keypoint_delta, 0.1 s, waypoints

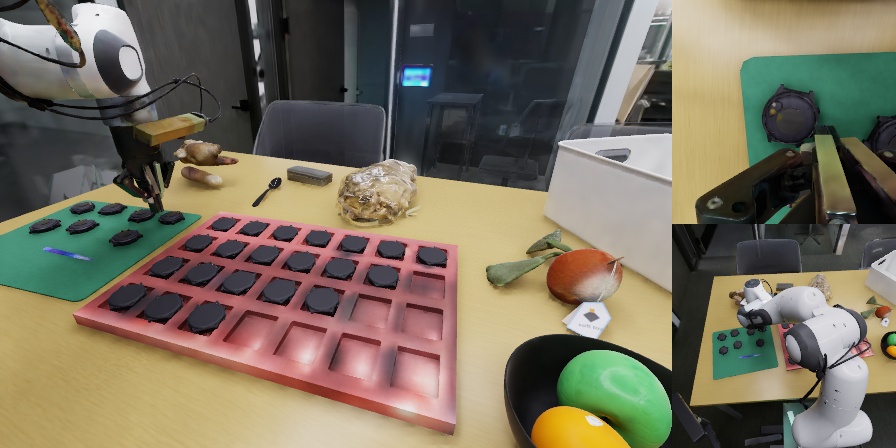R -376 283 623, -1 100 0, -32 -1 -95, 0. Camera 330, -1 47 88, 100 2 0

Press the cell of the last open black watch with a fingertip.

R472497450499500497502501506
